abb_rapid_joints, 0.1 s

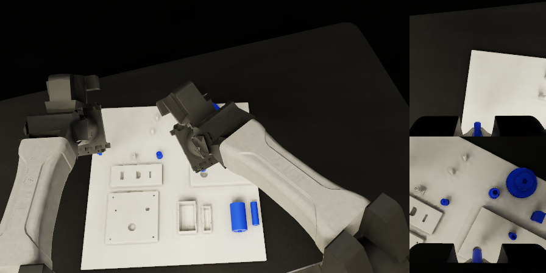R joints 23 117 99 -49 4 10, 412 -79 83, 38 9 -92, 22 -97 0, 13. L joints -13 134 122 -49 -3 -5, 521 133 63, 47 -5 -88, -12 -99 -1, 7. Camera 146 -5 777, 42 -12 -90, -29 -96 0
T_ROB_R: MoveAbsJ [23.2,117.1,99.3,-49.5,3.9,9.5], vmax, fine, tool0;
T_ROB_R: g_MoveTo 13.2;
T_ROB_L: MoveAbsJ [-13.1,134.5,121.5,-48.8,-3.4,-5.4], vmax, fine, tool0;
T_ROB_L: g_MoveTo 7.3;

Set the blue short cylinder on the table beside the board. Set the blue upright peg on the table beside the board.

T_ROB_R: MoveAbsJ [16.5,109.5,96.5,-54.3,4.0,9.7], vmax, fine, tool0;
T_ROB_R: g_MoveTo 0.0;
T_ROB_L: MoveAbsJ [-6.0,124.2,108.8,-43.8,-2.4,-4.2], vmax, fine, tool0;
T_ROB_L: g_MoveTo 0.0;
